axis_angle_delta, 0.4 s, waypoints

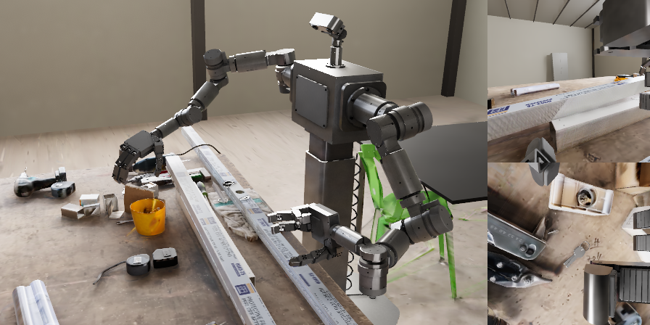R 636 -319 92, -3 -2 -100, -100 -2 4, 111, tips -59 -35 151, -96 -160 147, -72 -181 144, -6 -90 64. L 367 427 130, 93 1 -36, 13 -94 32, 129, tips -62 47 146, -94 192 126, -74 219 119, -11 105 32. Camera 943 1678 861, -32 -88 -34, -94 34 0

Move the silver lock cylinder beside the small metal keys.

right position: -0.4 0.1 0.2; rotation: -0.03 0.26 0.97 1.3; gripper: 11.3; thumb: 0.0 0.0 0.0; index: 0.0 0.1 0.0; middle: 0.0 0.1 0.0; ring: 0.0 0.0 0.0
left position: 0.0 0.0 0.0; thumb: 0.0 0.0 0.0; index: 0.0 0.0 0.0
